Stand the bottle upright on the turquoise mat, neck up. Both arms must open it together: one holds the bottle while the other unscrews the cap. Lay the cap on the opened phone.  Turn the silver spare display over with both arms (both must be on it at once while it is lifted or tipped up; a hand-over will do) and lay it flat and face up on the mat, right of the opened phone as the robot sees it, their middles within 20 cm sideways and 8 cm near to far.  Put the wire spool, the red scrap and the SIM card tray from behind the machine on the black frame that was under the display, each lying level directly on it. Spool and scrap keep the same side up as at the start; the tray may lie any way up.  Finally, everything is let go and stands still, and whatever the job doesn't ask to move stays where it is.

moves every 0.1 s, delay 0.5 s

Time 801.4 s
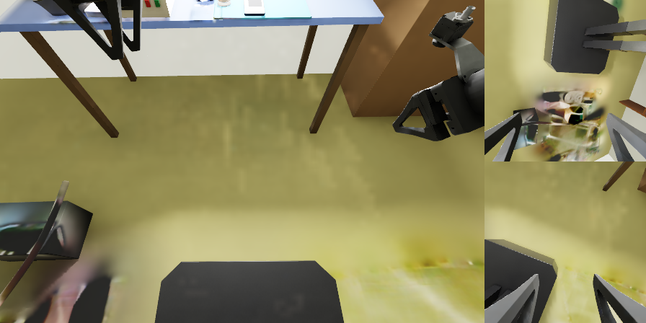C560 R569570309488592538592496539059e641516258 L459550324514589457517455412092e409481289

R499482492498498501500 L505490494499505501500e507485504
R499483489496498500500 L506491494498505501500e508485506
R500481499 L504492496498503501500e507486506
R500485502 L501492497498501500500e502488505
R500489500e501499498 L500494498497500500500
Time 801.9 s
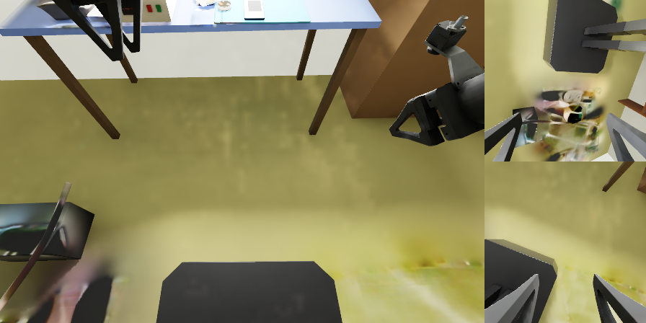C560 R572570308488592538592496538059e644514257 L461548323513589457517455412092e411479289

R500491499e501500498 L501493498497500500500e502491505
R498492499 L501492500498501500500e503489505
R499488503 L501491501e503489505
R499489502 L500493501498499500500e503490505
R499491502 L500491500e502489504
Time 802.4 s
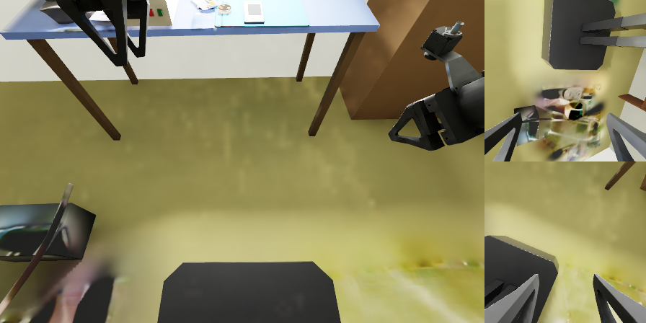C559 R569572306489593536592496539059e641516256 L460552323510588454512453412092e411481292

R499492501 L499488501e501487503
R501493502 L500487501
R501495501 L501486501e501486502
R501495502 L501485501e501485502
R501496501 L501486500e501486500
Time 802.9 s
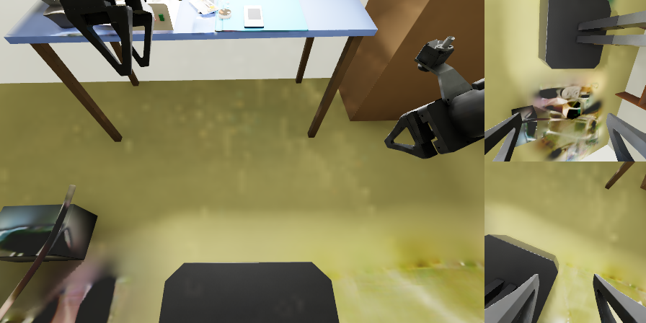C559 R568575306488593535592497540059e641519257 L459554322510587452513451414092e411482292

R500480493497500500500 L505489493499506501500e508484504
R499480494 L505491493498506501500
R497483503504499501500 L505494495498503501500
R499491499 L502493497498501500500e503489504
R499493498 L500494498
